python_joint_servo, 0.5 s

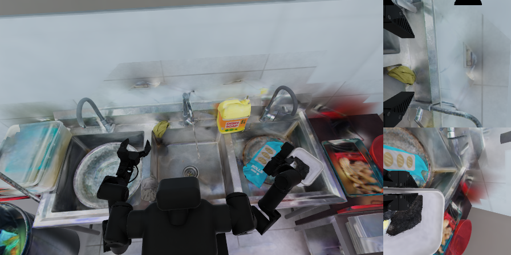R joints -3 -20 -59 -129 -88 89 -80, 324 -633 160, 42 -67 -61, -79 -60 11, 10. L joints 8 16 16 -155 31 66 3, 481 225 231, 96 -16 -25, -17 -99 -1, 108. Camera -118 -50 1254, 53 -3 -84, -8 -100 -2
right.servo_j([-0.046, -0.348, -1.024, -2.246, -1.543, 1.550, -1.393])
right.gripper.move(0.010)
left.servo_j([0.133, 0.278, 0.273, -2.712, 0.536, 1.158, 0.060])
left.gripper.move(0.108)

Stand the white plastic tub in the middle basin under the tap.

right.servo_j([0.138, -0.341, -0.814, -2.464, -1.845, 1.489, -1.512])
right.gripper.move(0.000)
left.servo_j([0.141, 0.305, 0.364, -2.668, 0.718, 1.076, -0.038])
left.gripper.move(0.049)
